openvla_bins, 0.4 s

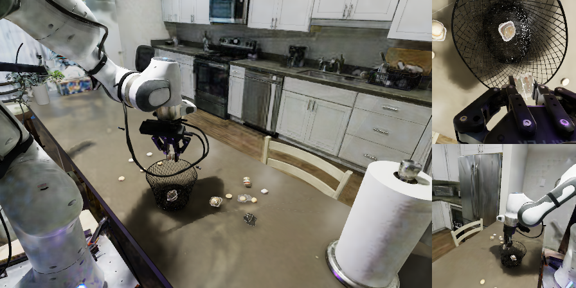R -157 48 862, -3 84 54, -98 -12 13, 26. Camera 590, 4 -88 -47

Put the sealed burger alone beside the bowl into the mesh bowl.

127 161 138 131 115 122 75
